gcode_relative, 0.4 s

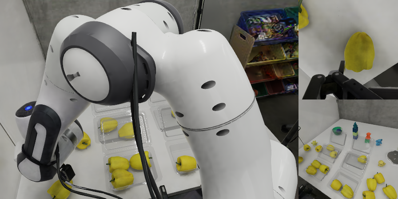R 370 427 126, 0 3 -100, -66 -75 -2, 87. Camera -112 214 860, 73 -19 -66, -26 -97 0

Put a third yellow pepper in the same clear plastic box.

G91 G1 X-1.1 Y11.2 Z-1.1 A-0.1 B0.1 C2.3 S87.3
